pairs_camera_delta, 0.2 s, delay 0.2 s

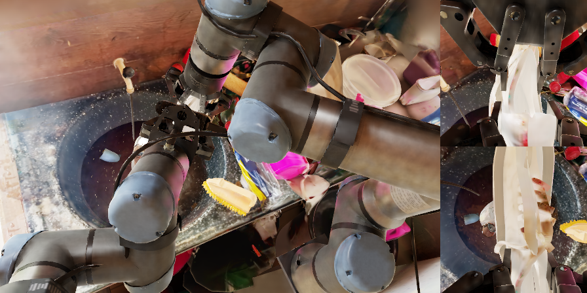R -63 -80 668, -29 40 87, 89 44 9, 34. L -73 -44 652, 8 -41 91, 94 34 7, 50. Camera 982, 21 -46 -86

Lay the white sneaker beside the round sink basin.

R: position x=+0 y=+0 z=+0 rotation rx=-0.1 ry=+0.0 rz=+0.1 grip=-34 | L: position x=+1 y=+0 z=+0 rotation rx=+0.2 ry=+0.0 rz=+0.1 grip=-40
